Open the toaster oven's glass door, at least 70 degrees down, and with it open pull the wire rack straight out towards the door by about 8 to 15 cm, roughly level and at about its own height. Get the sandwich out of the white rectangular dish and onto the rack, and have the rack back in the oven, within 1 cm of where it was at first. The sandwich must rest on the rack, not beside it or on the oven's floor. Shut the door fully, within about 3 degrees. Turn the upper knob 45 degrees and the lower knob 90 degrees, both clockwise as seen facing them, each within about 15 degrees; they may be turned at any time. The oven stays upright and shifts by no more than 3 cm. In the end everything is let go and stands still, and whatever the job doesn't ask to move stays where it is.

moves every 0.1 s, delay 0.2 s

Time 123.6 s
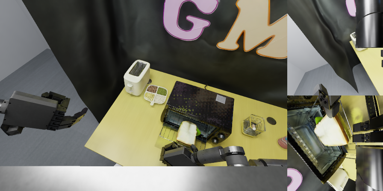C554 R550688305539538584592478468062e625613260 L394623333472533590596504529163e368615272 E500554

R505499511
R506500513
R507500514
R506499513
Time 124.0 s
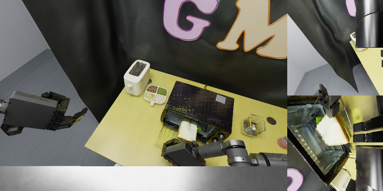C554 R552687309538537584592478468061e626611263 L394623333472533590596504529163e368615272 E500554

R506499513
R507500514
R507501514
R507501514e500498503
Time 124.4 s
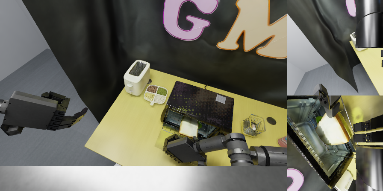C554 R554686315538537585592478468061e627609266 L394623333472533590596504529163e368615272 E500554

R505500509e500500501
R504500507
R504500510
R505500511
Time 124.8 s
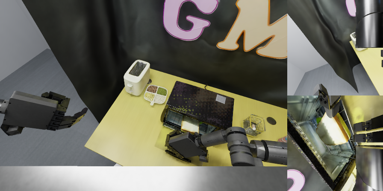C554 R557687320539537584592477467062e628607268 L394623333472533590596504529163e368615272 E500554

R504500510
R504501509
R504500507
R504500506
